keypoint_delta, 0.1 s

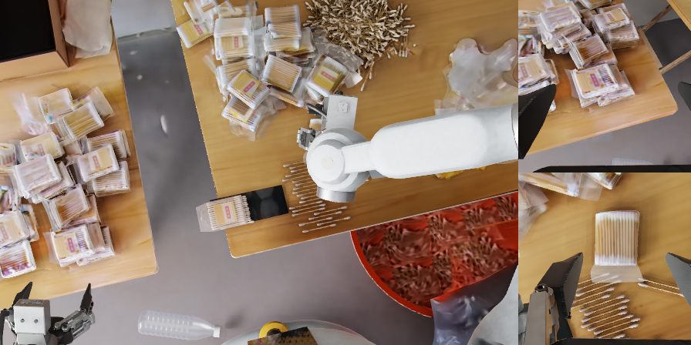R 130 1165 395, 4 90 43, 99 1 -12, 71. L -332 1090 108, 3 60 80, 100 -1 -3, 98. Camera 1265, 0 96 27, 100 0 0

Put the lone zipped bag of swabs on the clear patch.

R498533511506501500497500500
